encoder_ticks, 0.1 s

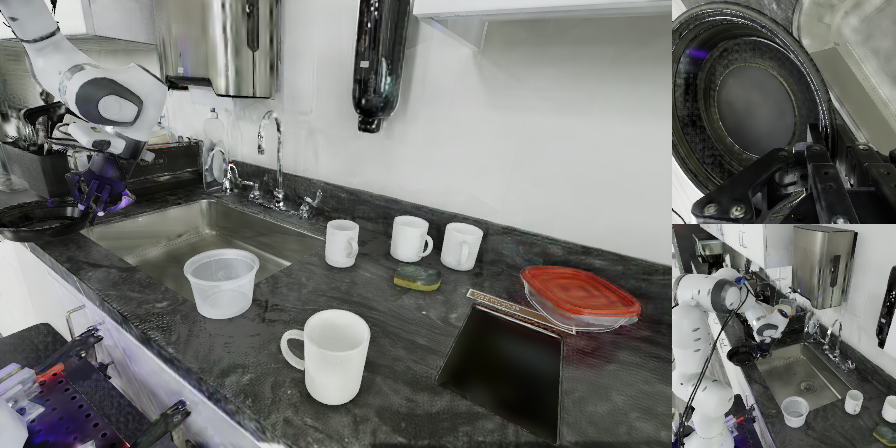R joints 33 5 5 -138 38 130 138, 313 353 202, -35 32 -88, 67 -56 -48, 12. Camera 24 -474 499, 79 49 -37, 55 -83 7
2423,2103,2100,482,2480,3533,3620,12

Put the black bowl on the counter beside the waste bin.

2383,2007,2063,467,2411,3434,3639,0
